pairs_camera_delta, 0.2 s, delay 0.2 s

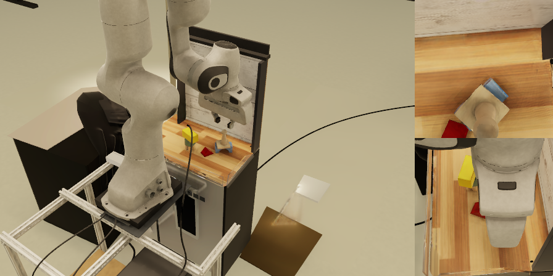R 56 -54 1323, 0 79 61, 79 38 -49, 42. Camera 874, 0 -81 -59

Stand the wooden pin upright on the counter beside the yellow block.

position x=+2 y=+34 z=+28 rotation rx=-0.5 ry=+0.2 rz=+0.7
